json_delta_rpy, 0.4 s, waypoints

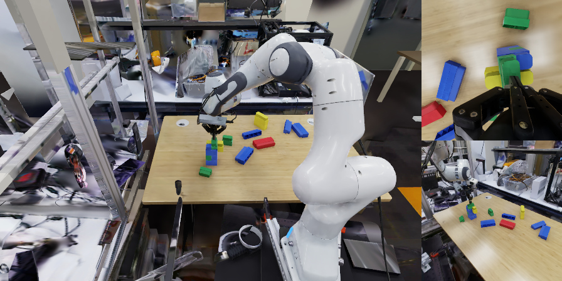R 498 402 179, 0 0 -100, 8 100 0, 0. Camera -435 270 919, 77 12 -63, 16 -99 0

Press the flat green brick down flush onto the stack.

{"arm": {"position": {"x": -5.0, "y": -8.7, "z": -11.4}, "rotation": {"roll": 0.2, "pitch": 0.0, "yaw": 0.0}}}
